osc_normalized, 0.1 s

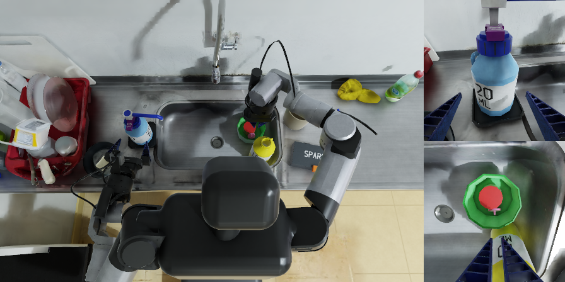R 423 -157 152, 0 0 -100, 0 -100 0, 15. L 333 334 213, 98 -11 -17, -11 -99 0, 102. Camera -18 29 1218, 33 0 -94, -1 -100 0

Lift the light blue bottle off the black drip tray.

[0.000, 0.000, 0.000, 0.000, 0.000, 0.000, 0.69, 0.036, -0.008, -0.006, 0.003, 0.000, 0.012, -1.00]
